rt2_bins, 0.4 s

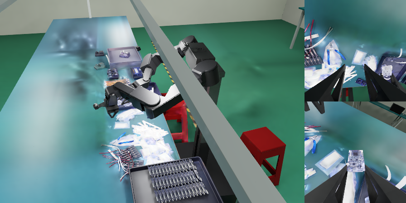R 507 -46 122, 78 33 -53, 51 -83 23, 40. L 564 142 163, 10 -16 -98, 29 -94 18, 47. Camera 436 1321 1048, -9 -82 -56, -99 11 0

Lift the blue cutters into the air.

0 113 43 116 142 143 169 180 97 192 84 159 118 106 164
